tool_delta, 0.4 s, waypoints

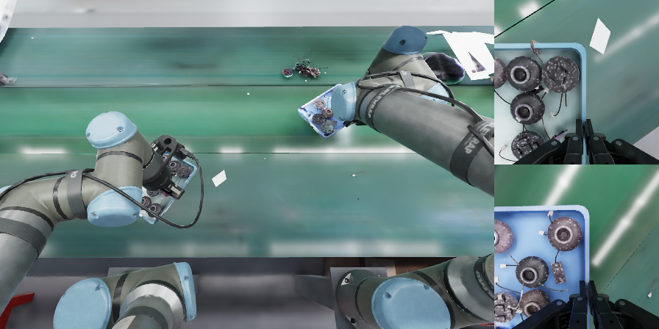R 337 664 447, 0 100 0, 58 0 -81, 6. L -209 663 199, 13 99 -8, 83 -15 -53, 6. Camera 759, 0 91 40, 100 0 0

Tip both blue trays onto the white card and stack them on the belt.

R433526496500500452494 L567615513494501495494
